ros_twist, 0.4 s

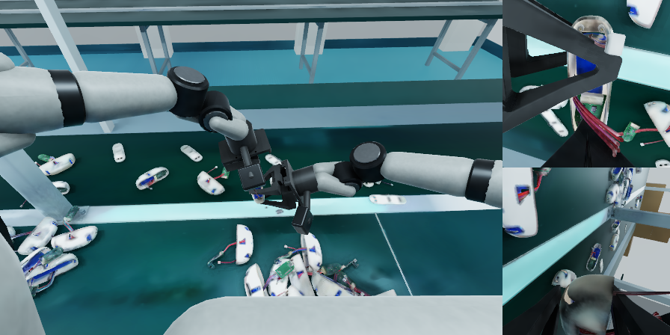R 414 43 114, 1 91 -43, -8 42 90, 41. L 464 55 138, 9 -21 -97, -18 96 -22, 0. Base. Camera 65 57 555, 70 0 -71, 0 -100 0

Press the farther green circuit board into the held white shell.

right_twist: {linear: {x: 0.002, y: -0.001, z: 0.002}, angular: {x: 0.01, y: -0.01, z: 0.01}}
right_gripper: {position: 0.000}
left_twist: {linear: {x: 0.031, y: 0.026, z: 0.038}, angular: {x: 0.00, y: 0.02, z: 0.01}}
left_gripper: {position: 0.000}
cmd_vel: {linear: {x: 0.000, y: 0.000}, angular: {z: 0.000}}
